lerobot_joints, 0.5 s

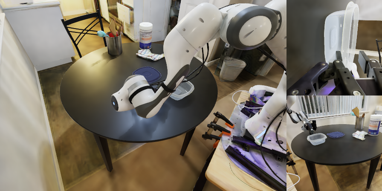R joints 23 51 13 -91 -48 76 -111, 481 96 65, -22 -92 -33, -6 -32 94, 35. Camera 208 678 631, 43 -58 -69, -79 -61 2
{"j1.pos": 22.6, "j2.pos": 51.4, "j3.pos": 13.1, "j4.pos": -90.7, "j5.pos": -48.0, "j6.pos": 76.2, "j7.pos": -110.6, "grip.pos": 39}

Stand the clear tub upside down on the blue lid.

{"j1.pos": 20.7, "j2.pos": 50.1, "j3.pos": 13.0, "j4.pos": -95.0, "j5.pos": -49.8, "j6.pos": 79.9, "j7.pos": -109.4, "grip.pos": 39}
